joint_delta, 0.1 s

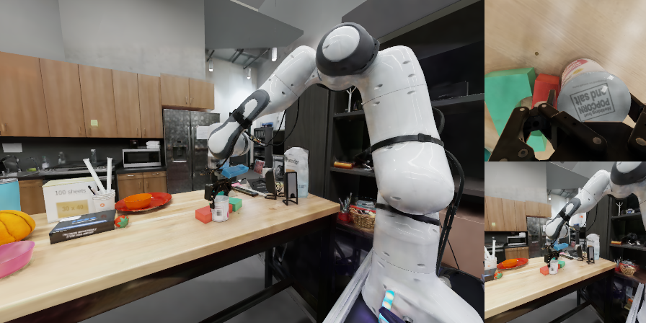R joints 7 13 10 -121 -3 135 2, 549 169 58, 0 0 -100, -29 96 0, 88. Camera -32 535 337, 75 -64 -13, -65 -76 -1

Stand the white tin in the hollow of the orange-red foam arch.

R497455503506516450489500
